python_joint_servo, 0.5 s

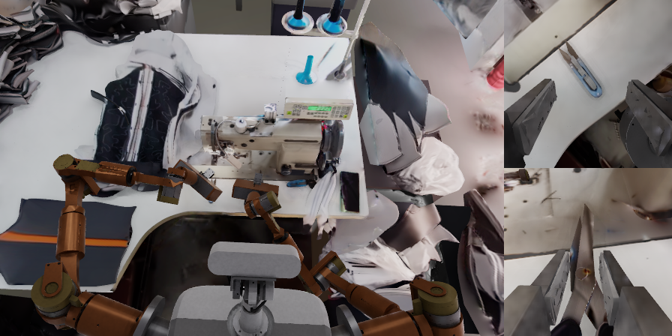R joints 158 -112 -106 -83 -33 93 39, 487 -13 48, 65 -8 -76, -13 -99 0, 19. L joints -12 57 -14 -118 -62 87 -61, 435 166 121, 26 -19 -95, -61 -79 0, 46. Camera -5 9 1235, 42 0 -91, 5 -100 2
right.servo_j([2.760, -1.959, -1.852, -1.452, -0.571, 1.629, 0.687])
right.gripper.move(0.019)
left.servo_j([-0.216, 1.002, -0.249, -2.065, -1.088, 1.523, -1.071])
left.gripper.move(0.046)

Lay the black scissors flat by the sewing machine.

right.servo_j([2.800, -1.912, -1.907, -1.327, -0.505, 1.567, 0.801])
right.gripper.move(0.002)
left.servo_j([-0.205, 0.998, -0.244, -2.073, -1.078, 1.520, -1.076])
